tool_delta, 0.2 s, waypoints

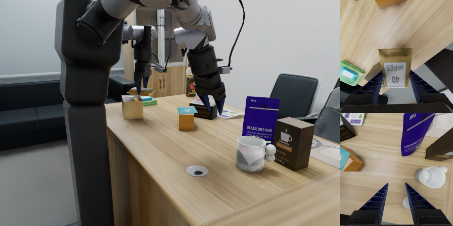R 162 264 889, 33 90 27, 63 1 -78, 50. L -138 274 1260, 0 100 1, -31 0 -95, 67. Camera 427, 0 29 96, 100 0 0

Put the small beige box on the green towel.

R500500500500500500501 L470443504499500484485
